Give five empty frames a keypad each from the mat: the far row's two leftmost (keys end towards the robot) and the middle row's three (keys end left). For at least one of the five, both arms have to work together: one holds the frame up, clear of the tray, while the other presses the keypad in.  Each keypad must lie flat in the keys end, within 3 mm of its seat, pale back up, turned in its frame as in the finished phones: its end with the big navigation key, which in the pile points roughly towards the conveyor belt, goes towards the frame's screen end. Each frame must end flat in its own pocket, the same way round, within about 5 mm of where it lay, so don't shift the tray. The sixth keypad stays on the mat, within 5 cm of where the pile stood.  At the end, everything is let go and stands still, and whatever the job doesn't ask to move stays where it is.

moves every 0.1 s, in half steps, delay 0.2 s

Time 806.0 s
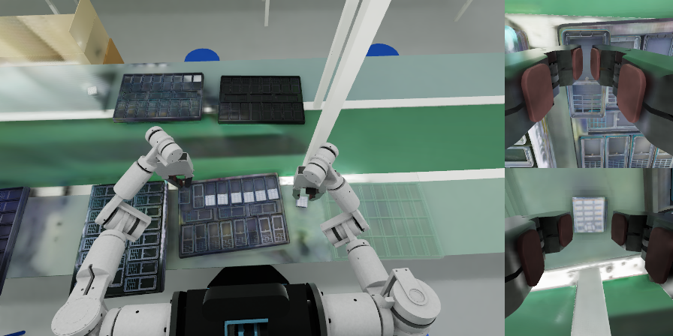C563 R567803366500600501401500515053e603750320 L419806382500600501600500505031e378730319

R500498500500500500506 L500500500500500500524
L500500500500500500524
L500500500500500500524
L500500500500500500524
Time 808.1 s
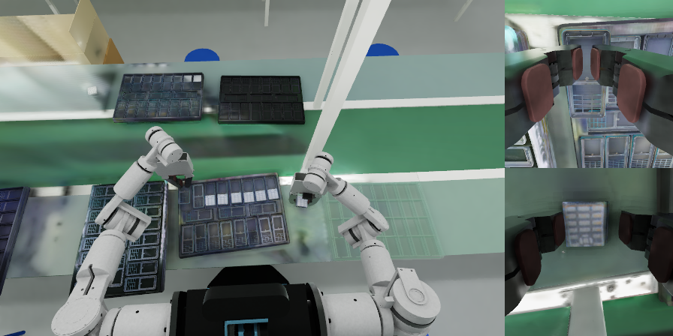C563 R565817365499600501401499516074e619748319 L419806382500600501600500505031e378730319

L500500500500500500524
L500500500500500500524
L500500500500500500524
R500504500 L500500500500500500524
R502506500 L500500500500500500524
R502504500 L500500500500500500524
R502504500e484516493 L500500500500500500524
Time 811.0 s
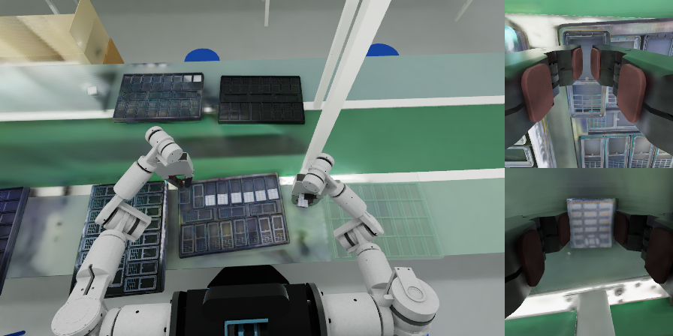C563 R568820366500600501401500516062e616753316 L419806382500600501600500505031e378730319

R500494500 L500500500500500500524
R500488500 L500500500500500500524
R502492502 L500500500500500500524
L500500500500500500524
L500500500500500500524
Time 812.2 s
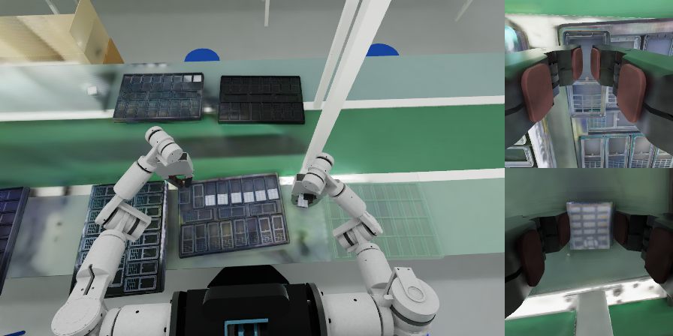C563 R567819365500600500401500516062e615753316 L419806382500600501600500505031e378730319

L500500500500500500524
R500500500500500500492 L500500500500500500524
R500500500500500500492 L500500500500500500524
L500500500500500500524
L500500500500500500524
L500500500500500500524
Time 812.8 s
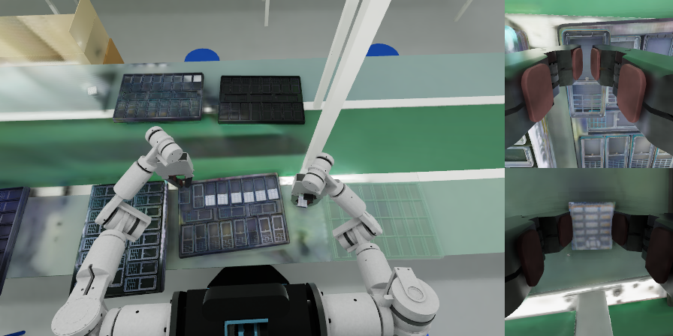C563 R567819365500600500401500516054e615753316 L419806382500600501600500505031e378730319

L500500500500500500524
L500500500500500500524
L500500500500500500524
L500500500500500500524
L500500500500500500524
L500500500500500500524
R500498500 L500500500500500500524
R500494500 L500500500500500500524
R500482502 L500500500500500500524
R500472502 L500500500500500500524
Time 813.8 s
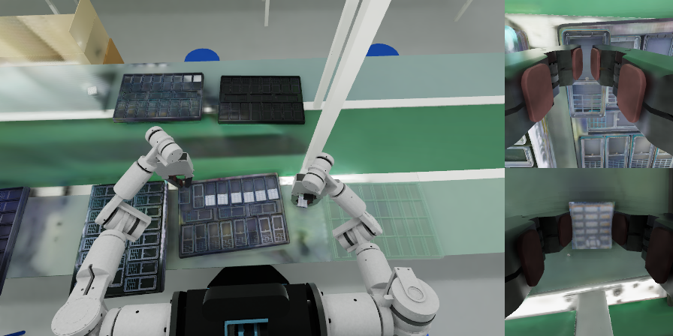C563 R568819365500600500401500516054e615752317 L419806382500600501600500505031e378730319

R500444500 L500500500500500500524
R498418500e466470526 L500500500500500500524
R496448504e473482515 L500500500500500500524
R494486504 L500500500500500500524
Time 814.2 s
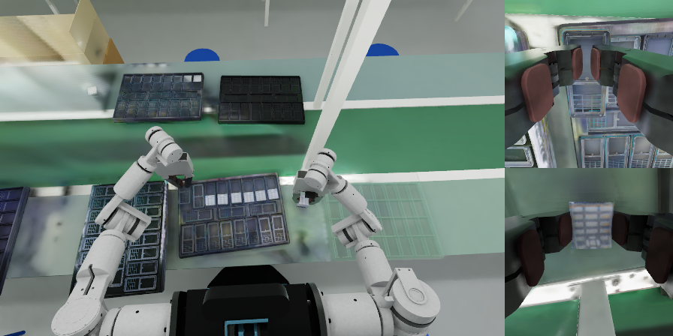C563 R568807365500600500401500516054e613749320 L419806382500600501600500505031e378730319

L500500500500500500524
L500500500500500500524
L500500500500500500524
L500500500500500500524
L504500500500500500524e504498502
L518504497498494500524e512500503
L534506494498488498524e522502503
L553508491498484498524e530506504
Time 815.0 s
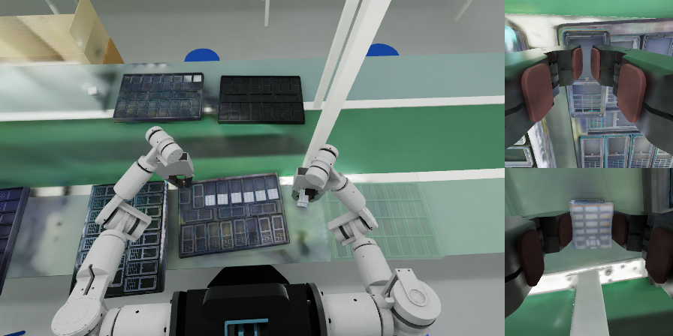C563 R566805365499600501401499516054e610748321 L420806381500600500600500508031e380730319

L567512488498478500524e542506506
L579512484498476500524e548508505
L589512479498474498524e554508503
L596510475498470498524e558508503
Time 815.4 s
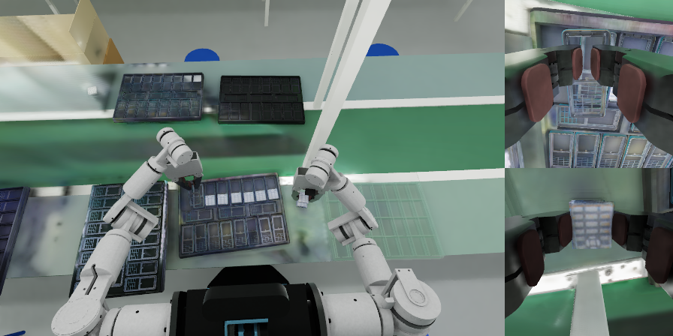C563 R566805365499600501401499516054e610748321 L434808379501600499597499524031e388731320

L600510474496468498524e564504502
L604508472496468498524e566502500
L602504468498468500524e564502498
L600502466498468500524e562502495
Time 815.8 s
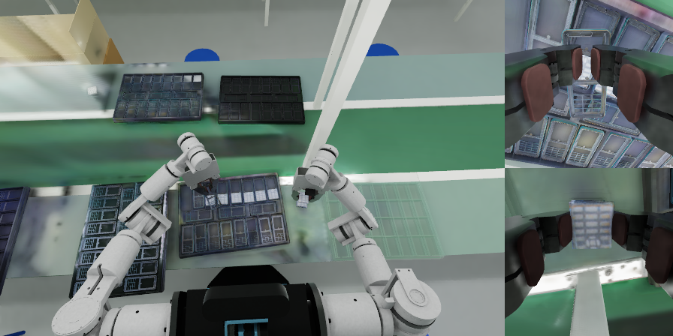C563 R566805365499600501401499516054e610748321 L455810374504600497588498548032e401732320

L596500465498470498524e560500493
L588498465498474498524e554500493
L578496468498476498524e550498493
L568496472498478500524e544496492
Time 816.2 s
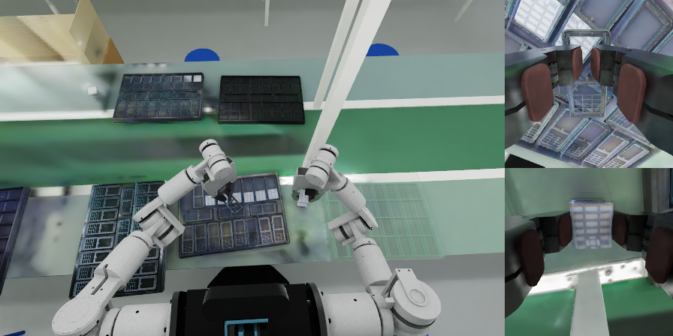C563 R566805365499600501401499516054e610748321 L476810366505600497573498568032e413732319

L555496475498482500524e536496494
L539496482500488500524e524500493
L523498491500494500524e514500497
L508500496500498500524e504502498
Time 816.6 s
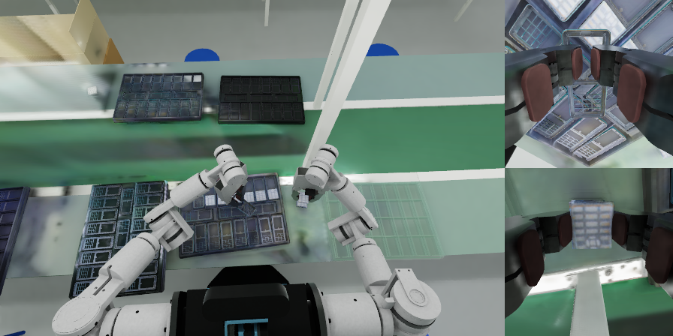C563 R566805365499600501401499516054e610748321 L487809361506600497563499578032e421731318

L502500498500500500524
L500500498500500500524
L500500500500500500524
L500500500500500500524
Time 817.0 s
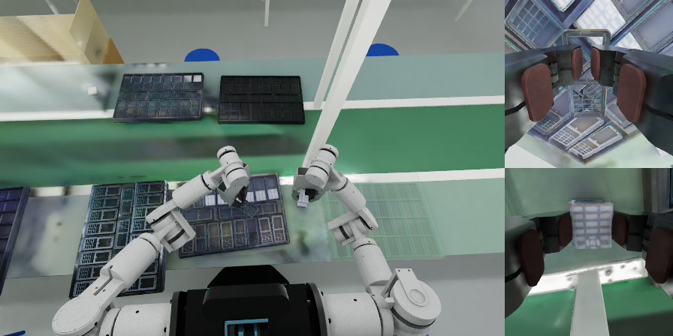C563 R566805365499600501401499516054e609747321 L488809361506600496562499579032e422731318

L500500500500500500524
R484500499502494500500e492500502 L500500500500500500524
R442500499504474502500e474496505 L500500500500500500524
R394498498506452504500e454490507 L500500500500500500524
R354494490510438507500e435484508 L500500500500500500524
R329492476512428507500e426482506 L500500500500500500524
R322492462514422505500e420480504 L500500500500500500524
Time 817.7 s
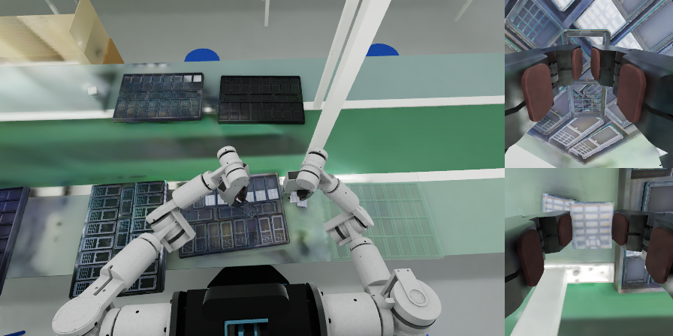C563 R546805364496600505402496483054e601746322 L488809361506600496562499579032e422731318

R328490452516424505500e422478500 L500500500500500500524
R351490448514434503500e430480496 L500500500500500498524
R386492454510448503500e444482497 L498500500500500500524
R432496470506470502500e466490496 L500500500500500500524
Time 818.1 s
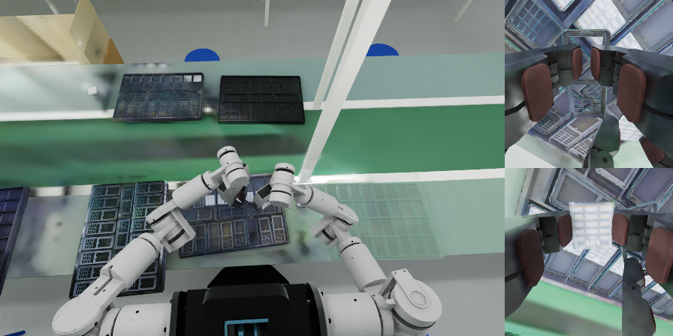C563 R510803355488599510426498432054e587742322 L488809361506600496562499578032e422731318

R475498487502490500500e484496497 L502500500500500500524
R496500498 L500500500500500500524
L500500500500500500524
L500500500500500500524
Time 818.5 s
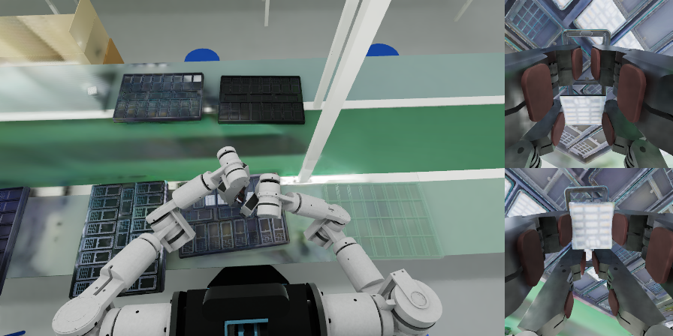C563 R500802351485598511437499423054e581741322 L489809360506600496562499578032e422731318

L500500500500500500524
R506510498e506508498 L500500500500500500524
R516528495500498500500e520522493 L500500500500500500524
R518532493e523524491 L500500500500500500524
R510518497e510512495 L500500500500500500524
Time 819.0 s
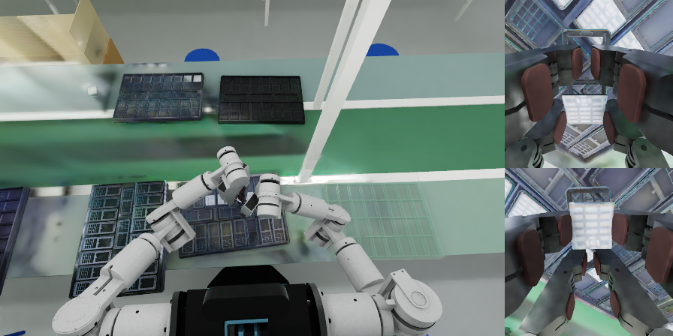C563 R502804350485598511437499422054e582742322 L489809360506600496562499578032e422731318

R502504500 L500500500500500500524
L500500500500500500524
L500500500500500500524
L500500500500500500524
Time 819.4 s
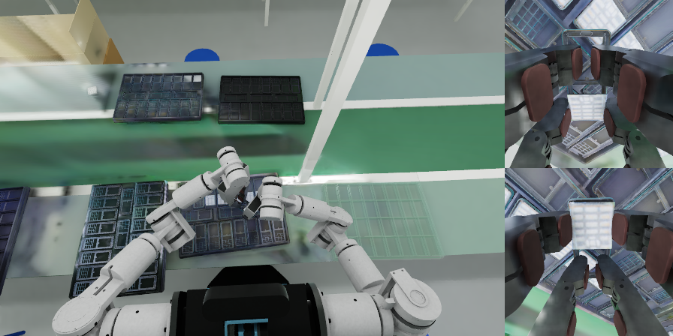C563 R503807350485598511438499422054e584744321 L489809360506600496562499578032e422731318

R498500500500498500511 L500500500500500500524
R500500500500500500511 L500500500500500500524
L500500500500500500524
L500500500500500500524
L500500500500500500524
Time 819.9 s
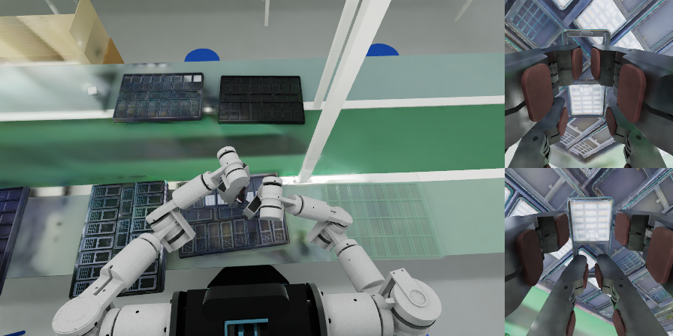C563 R503807350485598511438499422063e584744321 L489809360506600496562499578032e422731318

L500500500500500500524
R500488500 L500500500500500500524
R500478500 L500500500500500500524
R498486500 L500500500500500500524
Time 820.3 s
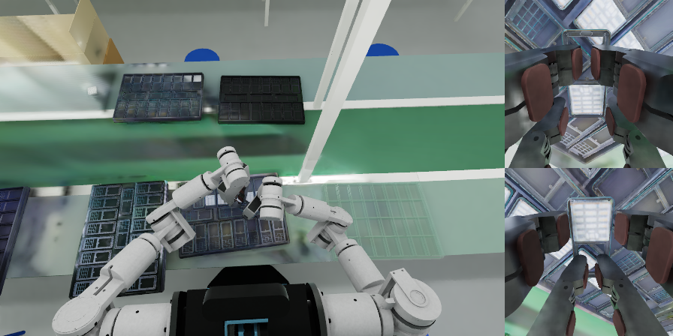C563 R503806350485598511438499422063e584744321 L489809360506600496562499578032e422731318

R498496500 L500500500500500500524
L500500500500500500524
L500500500500500500524
R500500502500498500478 L500500500500500500524
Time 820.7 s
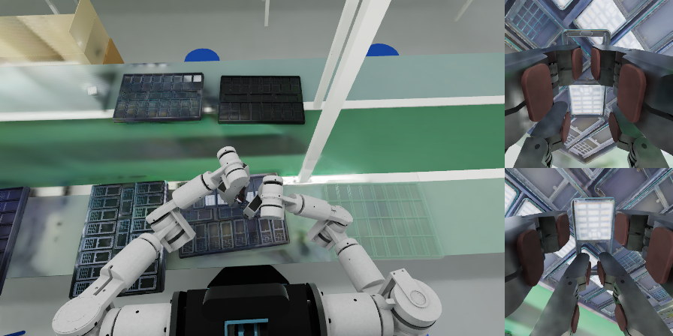C563 R504805351486598511437499422063e584743321 L489809360506600496562499578032e422731318

R498502502500498500478 L500500500500500500524
R496508502500500500482 L500500500500500500524
R496512502500500500481 L500500500500500500524
R498514502 L500500500500500500524
R500516500 L500500500500500500524
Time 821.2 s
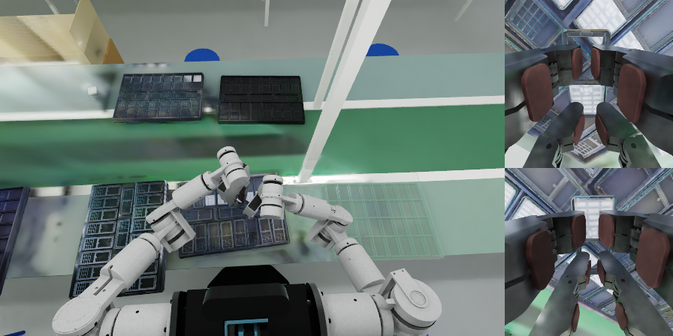C563 R503805351485598511438499422021e584743321 L489809360506600496562499578032e422731318

R500514500 L500500500500500500524
R500512500 L500500500500500500524
R500506500e494512492 L500500500500500500524
R500504500e494510492 L500500500500500500524
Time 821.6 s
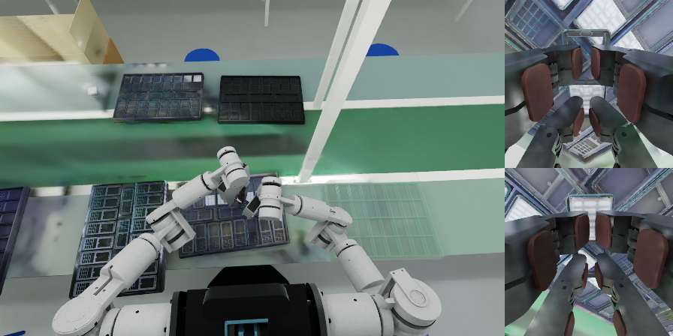C563 R502808350485598511438499421020e584744320 L489809360506600496562499578032e422731318

L500500500500500500524
L500500500500500500524
R500490500500500500511 L500500500500500500524
R500478500500500500511 L500500500500500500524
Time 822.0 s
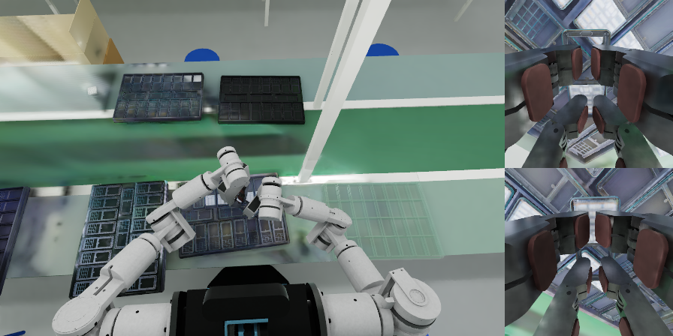C563 R503809351486598511437500422020e584745320 L489809360506600496562499579032e422731318

R506472496500498500522 L500500500500500500524
R512472493500500500517 L500500500500500500524
R513474491500500500523 L500500500500500500524
R511474491500498500518 L500500500500500500524
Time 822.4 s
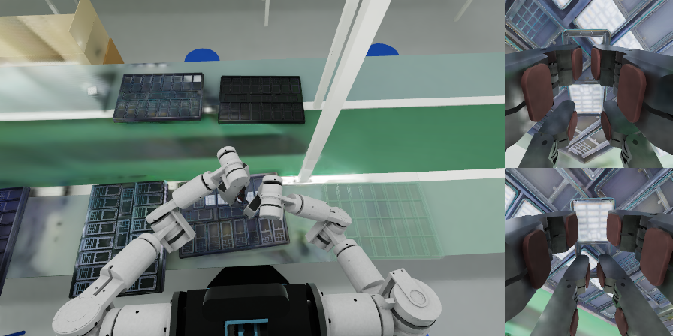C563 R505804350486598511438499422050e583744321 L489809361506600496562499579032e422731318

R506484494 L500500500500500500524
R500496500 L500500500500500500524
L500500500500500500524
L500500500500500500524
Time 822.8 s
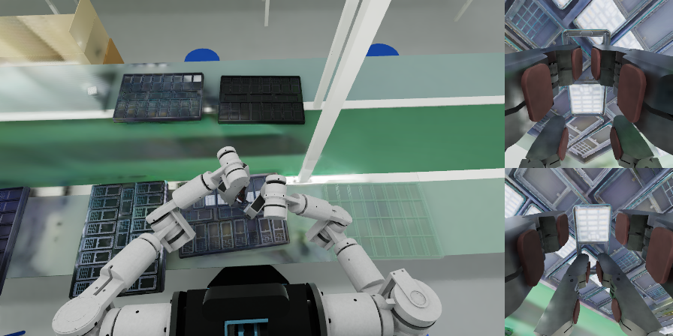C563 R506801349486598510438499422068e583743321 L489809361506600496562499579032e422731318

L500500500500500500524
L500500500500500500524
R514504507500508500500e508504500 L500500500500500500524
R549514523496526500500e532508504 L500500500500500500524
R590524539490546497500e556508507 L500500500500500500524
R631534551486564495500e578510506 L500500500500500500524
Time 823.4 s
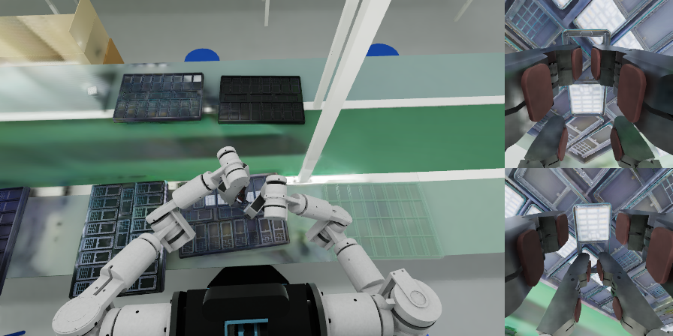C563 R509801350486598511432498427067e587743322 L489809361506600496562499579032e422731318

R657538553484574493500e592512503 L500500500500500500524
R670536548486580493500e600510498 L500500500500500500524
R666530537488578493500e601508494 L500500500500500500524
R651524524490568493500e589506489 L500500500500500500524
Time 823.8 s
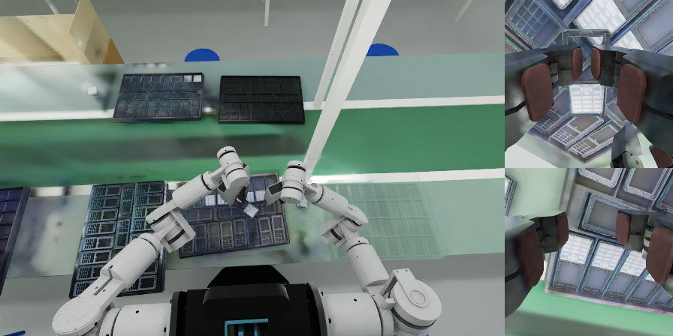C563 R541809361495600505403496475067e603745322 L489809361506600496562499579032e422731318

R619518515492552496500e569504488 L500500500500500500524
R572510506496530498500e542502492 L500500500500500500524
R528504502498512498500e516500497 L500500500500500500524
R506502500 L500500500500500500524
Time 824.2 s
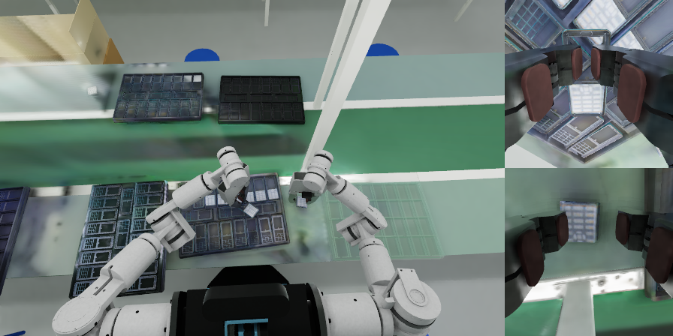C563 R567813365500600501401500515067e618746321 L489809361506600496562499579032e422731318

L500500500500500500524
L500500500500500500524
L500500500500500500524
L496500502500502500524e496500500
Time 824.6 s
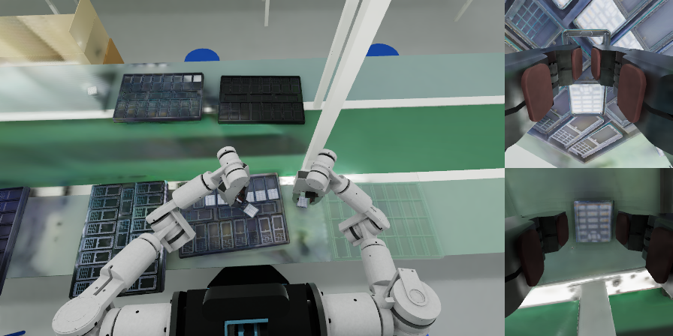C563 R568813365500600500401500516067e620746320 L489809361506600496562499579032e422732318

L484502507500506500524e488502503
L467504514500510500524e478504505
L451506521502516500524e468504506
L436508526502522500524e458504508
L424508530502524502524e452502507
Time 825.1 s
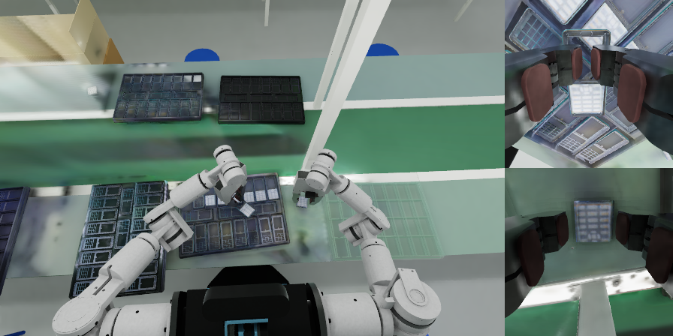C563 R568813365500600500401500516067e620746320 L482810364506600497569499573032e417732318

L416506533502526502524e448500507
L408504535502530500524e440500507
L400502534502530502524e436500504
L398500532502532502524e436496502
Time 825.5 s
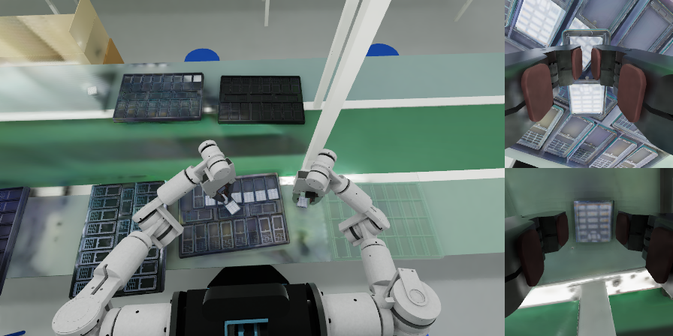C563 R568813365500600500401500516067e620746320 L464812370504600497583498555032e406733320

L398498530502532500524e432496500
L396496526502530502524e432496498
L400494524504530502524e436496496
L407492521504528502524e440496495
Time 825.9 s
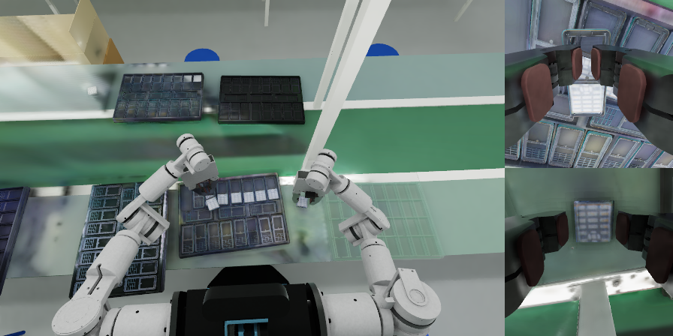C563 R568813365500600500401500516067e620746320 L442812376502600497595499532032e392732320

L415490515502524502524e446494493
L427490514502520502524e454492493
L439492511502518502524e462494494
L458494508502512500524e472496494
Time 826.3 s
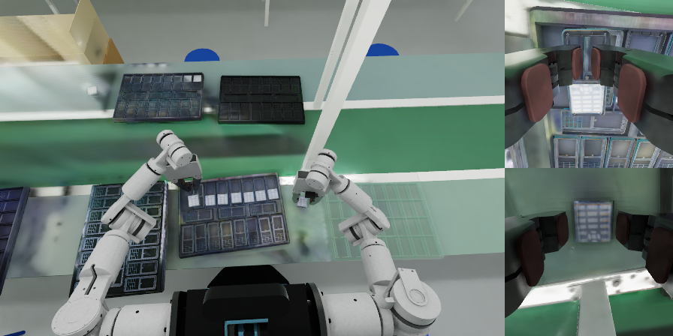C563 R568813365500600500401500516067e620746320 L424810380500600499599500512032e381731319

L476496505500506500524e484498497
L490498501500502500524e496498500
L498500500500500500523
L500500500500500500523
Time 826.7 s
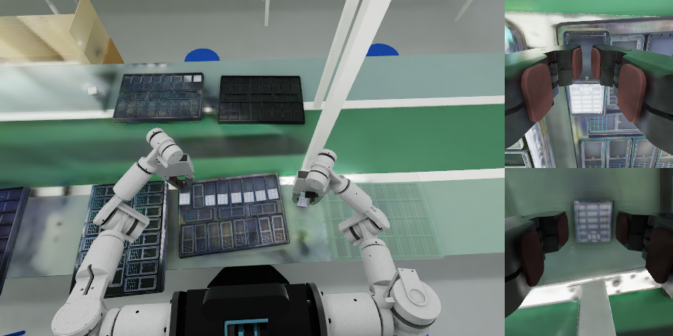C563 R568813365500600500401500516067e620746320 L419809382500600500600500505032e377731318

L500500500500500500524
L500500500500500500524
L500518500500500500524e498510496
L500552498500502500524e497528488
L500558494500502500523e495532486
L498530494500500500523e496516492
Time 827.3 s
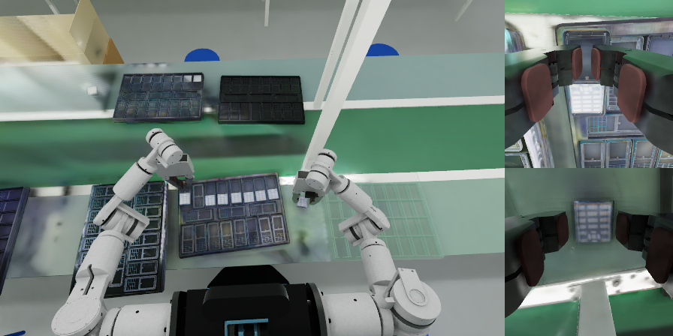C563 R568813365500600500401500516067e620746320 L419813382501600501600499505032e376732318

L498506498500500500524
L500500500500500500524
L500500500500500500523
L500500500500500500523
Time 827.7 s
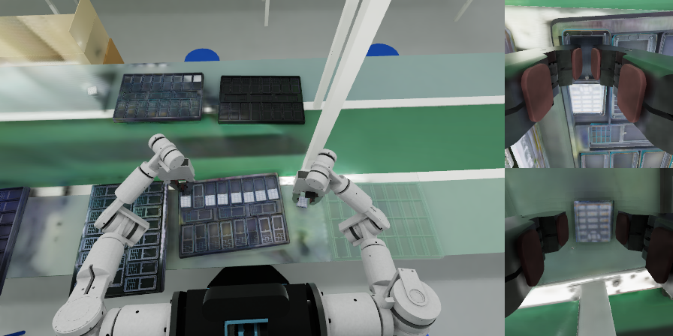C563 R568813365500600500401500516067e620746320 L419817381501600500600499505032e376735316

L500502502500500500524
L500504504500502500524
L502502502500502500523
L502502500500500500523
L500506500500500500524
L500506500500500500524
L500500500500500500523
L500500500500500500523
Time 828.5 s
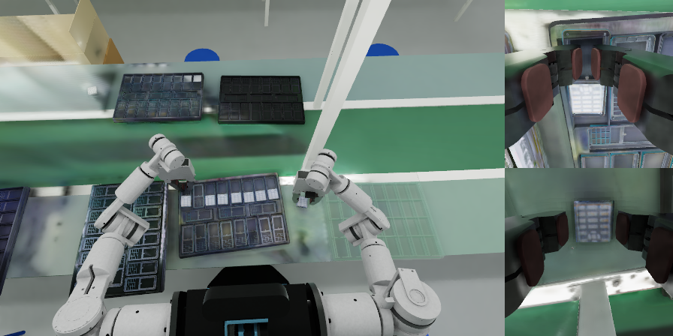C563 R568813365500600500401500516067e620746320 L419817381501600501600499504032e376735316

L500502500500500500524
L500500500500500500524
L500502502500500500523
L498504502500500500523
L500504500500500500524
L500500500500500500524
L500500500500500500523
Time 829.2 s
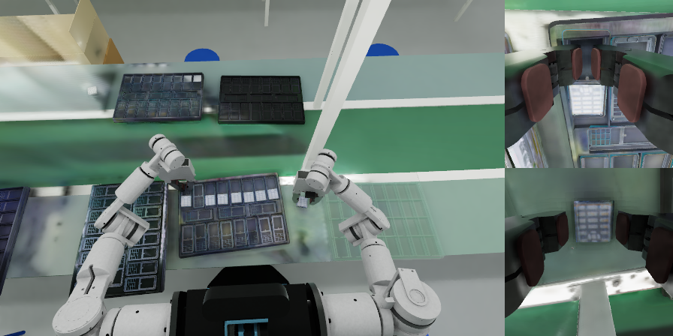C563 R568813365500600500401500516067e620746320 L419818382501600501600499504032e376735316

L500502500500500500523
L500500500500500500523
L500500500500500500509
L500500500500500500509
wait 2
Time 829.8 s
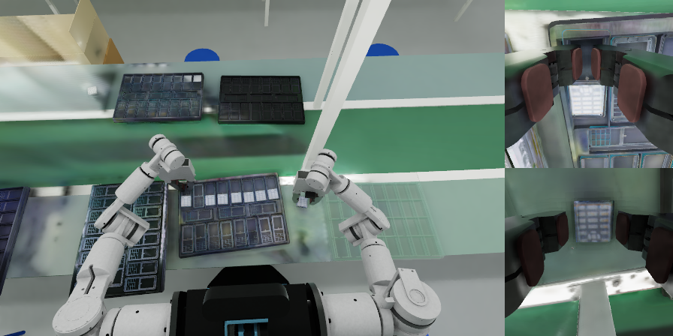C563 R568813365500600500401500516067e620746320 L419818382501600501600499504032e376735316

L500500500500500500496
hold
L500500500500500500483
L500500500500500500483
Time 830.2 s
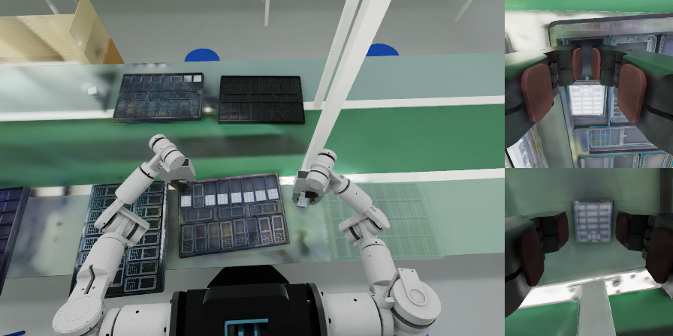C563 R568813365500600500401500516067e620746320 L419818382501600501600499504032e376735316

hold
hold
hold
hold
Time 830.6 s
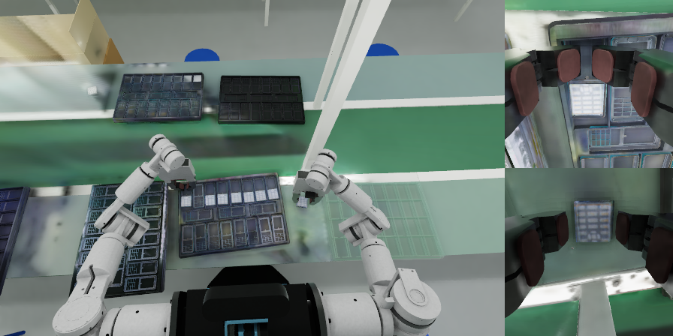C563 R568813365500600500401500516067e620746320 L419818382501600501600499504014e376735316

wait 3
L500498500
L502484500
L502470502
L500470502
L498478500
L500490500
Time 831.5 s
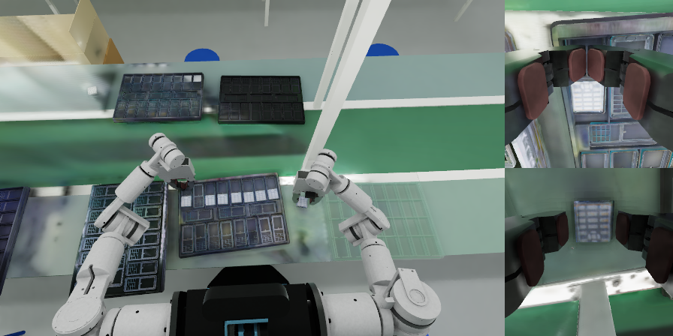C563 R568813365500600500401500516067e620746320 L419815381500600500600500504015e376734317

L500496502
hold
hold
hold
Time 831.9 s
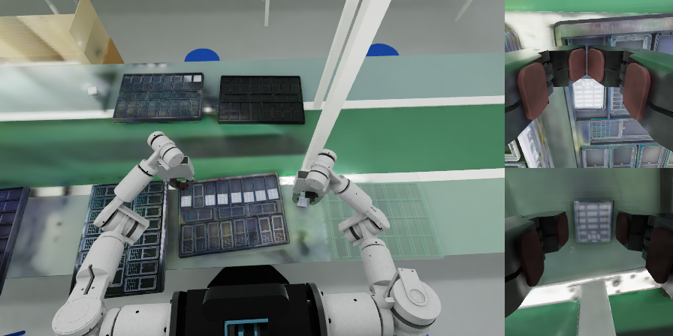C563 R568813365500600500401500516067e620746320 L418813381500600501600500504015e378733318

hold
L532508498500496500500e520504503
L590522495500490500500e560508509
L603524494500492500500e568508510
L552510497e534504504
L510502499
hold
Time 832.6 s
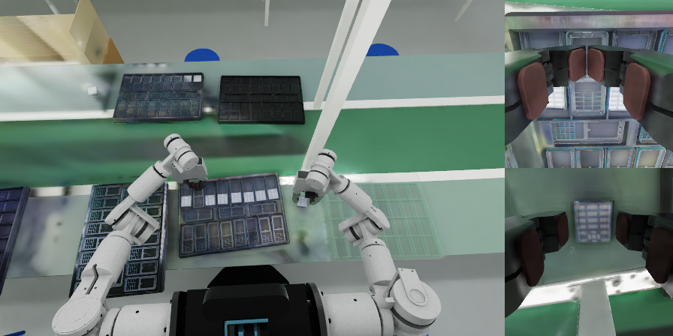C563 R568813365500600500401500516067e620746320 L435816381501600501600499509015e386734319

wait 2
L498506500e498504498
L496518498500498500500e494512494
L496522498e494512494
L496512498e496506496
